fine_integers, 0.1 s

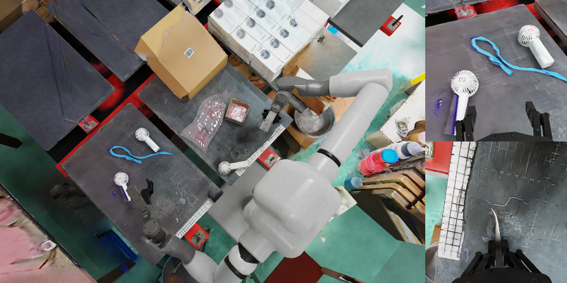R 245 -303 11, -6 24 -97, 97 24 0, 9. L 462 319 107, 77 -24 -59, -29 -96 1, 72. Camera 177 160 1357, 15 -15 -98, -74 -68 0
24545,-30272,1090,-18050,-23098,-2235,935,46249,31936,10732,26563,-3887,13370,7240

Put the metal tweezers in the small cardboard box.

24567,-30355,1093,-18093,-23203,-2209,500,46250,31936,10732,26563,-3887,13371,7240
